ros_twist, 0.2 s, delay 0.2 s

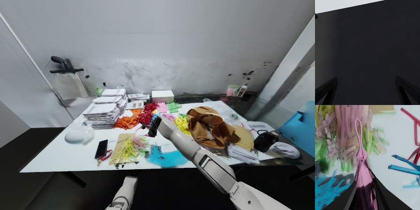R 678 129 105, 11 39 -92, 99 -8 8, 28. L 594 292 -291, 77 8 -63, -3 -99 -16, 89. Base. Camera 153 61 775, 84 0 -55, 0 -100 0

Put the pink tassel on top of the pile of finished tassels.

right_twist: {linear: {x: -0.006, y: 0.135, z: 0.005}, angular: {x: 0.02, y: 0.01, z: 0.27}}
right_gripper: {position: 0.022}
left_twist: {linear: {x: 0.000, y: 0.000, z: 0.000}, angular: {x: 0.00, y: 0.00, z: 0.00}}
left_gripper: {position: 0.089}
cmd_vel: {linear: {x: 0.000, y: 0.000}, angular: {z: 0.00}}
